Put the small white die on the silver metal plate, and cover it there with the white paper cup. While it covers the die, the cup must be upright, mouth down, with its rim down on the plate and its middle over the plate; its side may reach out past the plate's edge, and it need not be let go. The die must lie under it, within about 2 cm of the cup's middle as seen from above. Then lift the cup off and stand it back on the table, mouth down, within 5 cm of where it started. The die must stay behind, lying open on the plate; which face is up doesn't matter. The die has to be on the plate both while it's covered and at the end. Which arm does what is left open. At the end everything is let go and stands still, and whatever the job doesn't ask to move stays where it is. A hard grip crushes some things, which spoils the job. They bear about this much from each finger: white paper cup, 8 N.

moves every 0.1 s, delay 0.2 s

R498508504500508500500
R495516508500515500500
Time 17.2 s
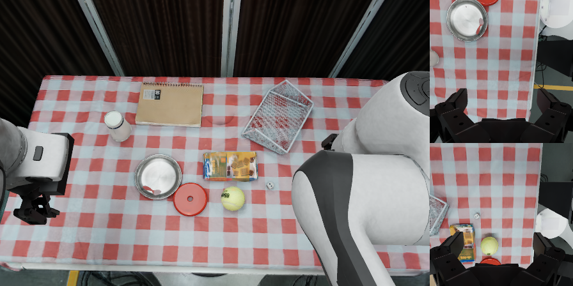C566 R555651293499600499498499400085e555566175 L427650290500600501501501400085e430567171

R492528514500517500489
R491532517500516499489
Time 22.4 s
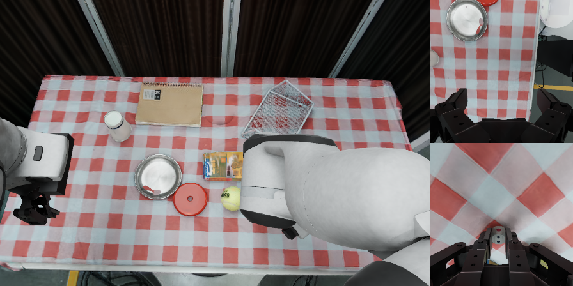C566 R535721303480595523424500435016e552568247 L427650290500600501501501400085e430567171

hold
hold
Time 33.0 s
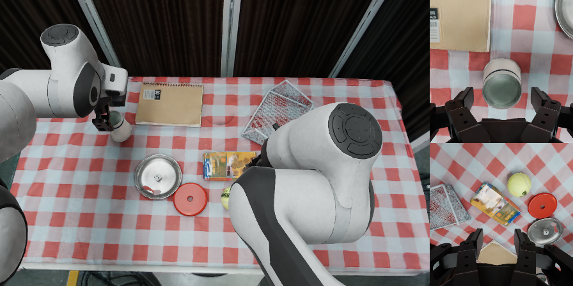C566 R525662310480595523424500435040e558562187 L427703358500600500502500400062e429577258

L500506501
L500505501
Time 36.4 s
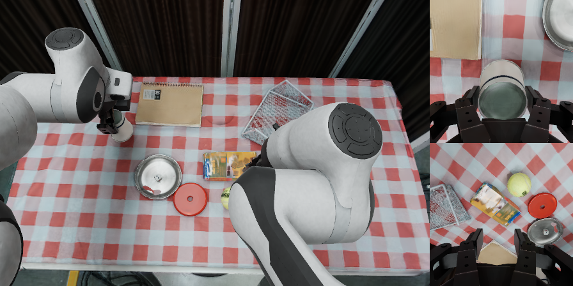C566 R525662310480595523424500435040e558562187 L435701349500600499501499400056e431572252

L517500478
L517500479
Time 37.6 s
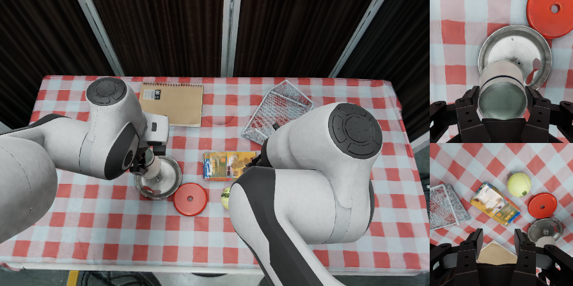C566 R525662310480595523424500435040e558562187 L456702324500600500501500400055e435565237

L504499494
L504499494
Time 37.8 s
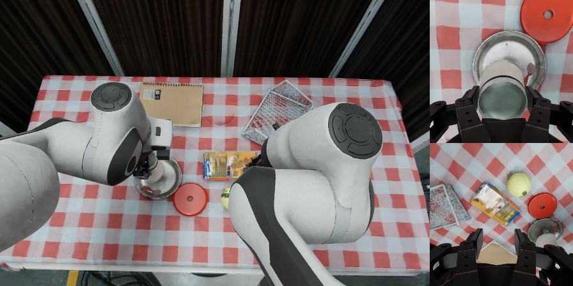C566 R525662310480595523424500435040e558562187 L457702322500600500501500400055e436564236

L505499494
L505500494
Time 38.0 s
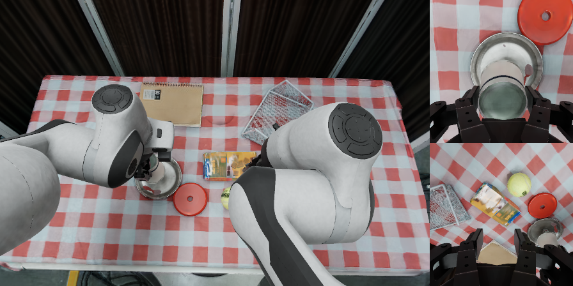C566 R525662310480595523424500435040e558562187 L458702321499600500501500400055e436564235

L505500494
L505499494
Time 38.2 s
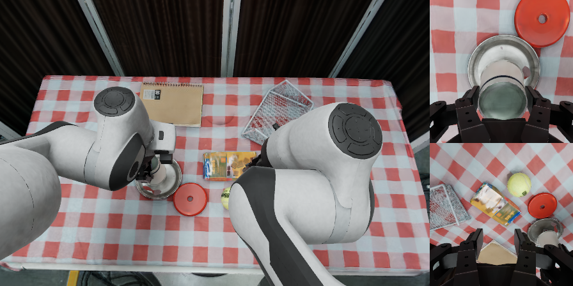C566 R525662310480595523424500435040e558562187 L459702320499600500501500400055e436564235

L503499496
hold
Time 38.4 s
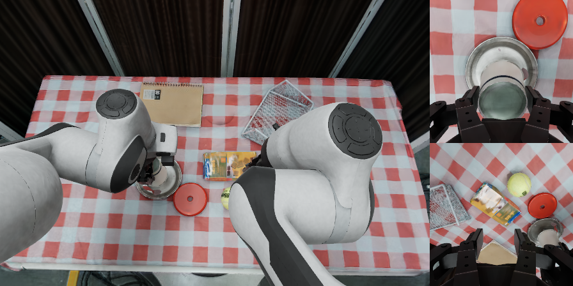C566 R525662310480595523424500435040e558562187 L460702319499600500501500400055e436564234

hold
hold
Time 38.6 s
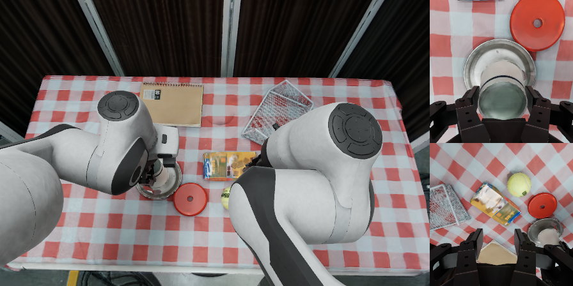C566 R525662310480595523424500435040e558562187 L460702319499600500501500400055e436563234

L500502500
L500506500
L500506500
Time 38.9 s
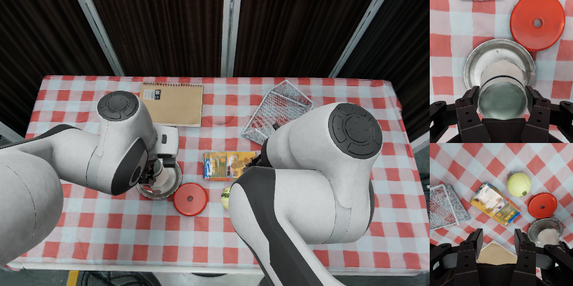C566 R525662310480595523424500435040e558562187 L460702319500600500501500400055e436564234

L500507501
L500506501
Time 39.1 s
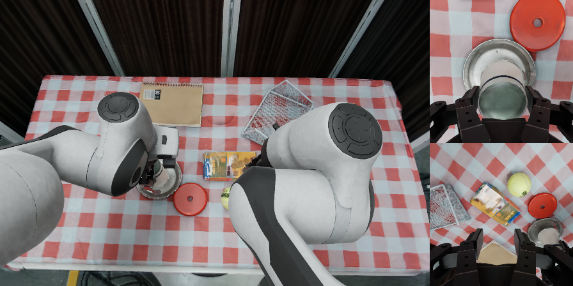C566 R525662310480595523424500435040e558562187 L460704319500600500501500400055e436564235

L500505501
L500506501
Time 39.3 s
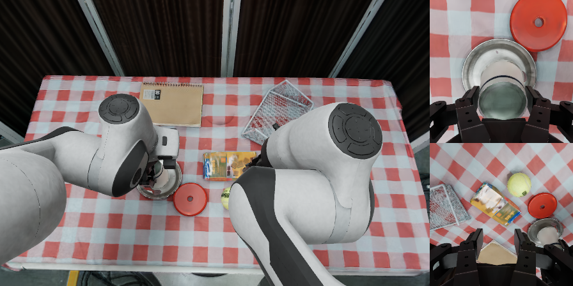C566 R525662310480595523424500435040e558562187 L460705319500600500502500400055e436564236

L500506501
L500506501
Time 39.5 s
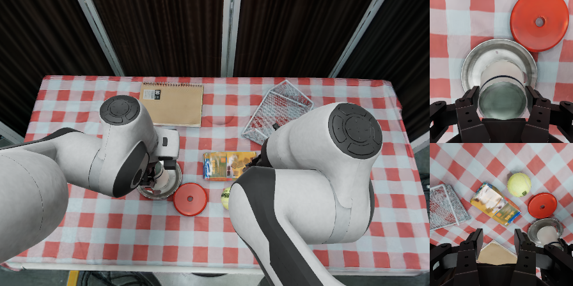C566 R525662310480595523424500435040e558562187 L460706319500600500501500400055e437565237

L500507501
L500507501
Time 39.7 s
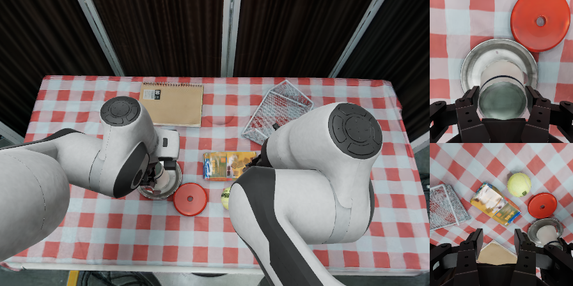C566 R525662310480595523424500435040e558562187 L460707319500600500502500400055e437565238

L500506501
L500505501
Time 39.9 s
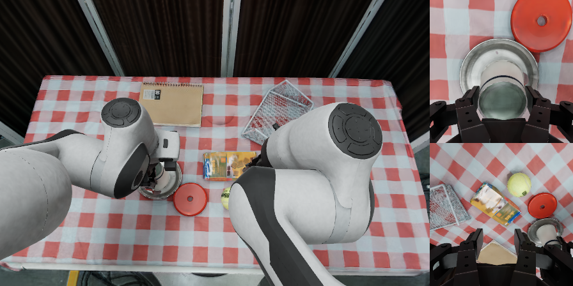C566 R525662310480595523424500435040e558562187 L460708319500600500502500400055e437565239

L500504501
L500503500
